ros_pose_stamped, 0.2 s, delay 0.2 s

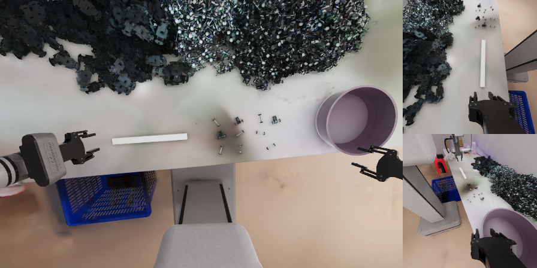R 195 -446 118, 15 55 -82, 96 -26 0, 41. L 249 329 87, 4 -26 -96, -99 -14 -1, 41. Camera 363 7 628, -17 0 -99, -2 -100 1
right_pose: {position: {x: 0.1951, y: -0.4465, z: 0.1182}, orientation: {x: -0.758, y: -0.580, z: -0.237, w: 0.180}}
right_gripper: {position: 0.0415}
left_pose: {position: {x: 0.2485, y: 0.3290, z: 0.0871}, orientation: {x: 0.749, y: -0.649, z: 0.103, w: 0.086}}
left_gripper: {position: 0.0411}

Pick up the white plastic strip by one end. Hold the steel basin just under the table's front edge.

right_pose: {position: {x: 0.1936, y: -0.4512, z: 0.1191}, orientation: {x: -0.749, y: -0.595, z: -0.226, w: 0.182}}
right_gripper: {position: 0.0397}
left_pose: {position: {x: 0.2411, y: 0.3303, z: 0.0857}, orientation: {x: 0.734, y: -0.668, z: 0.088, w: 0.079}}
left_gripper: {position: 0.0398}
